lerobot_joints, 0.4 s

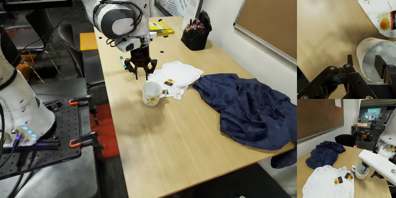R joints 12 4 -3 -150 -5 160 131, 457 71 127, 11 -1 -99, 87 -47 10, 42. Camera 264 -463 581, 28 63 -72, 94 -34 6
{"j1.pos": 11.8, "j2.pos": 3.8, "j3.pos": -2.9, "j4.pos": -150.1, "j5.pos": -5.1, "j6.pos": 159.9, "j7.pos": 130.9, "grip.pos": 48}

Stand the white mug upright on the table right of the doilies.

{"j1.pos": 11.4, "j2.pos": 3.1, "j3.pos": -4.3, "j4.pos": -150.4, "j5.pos": -9.2, "j6.pos": 158.0, "j7.pos": 134.1, "grip.pos": 48}
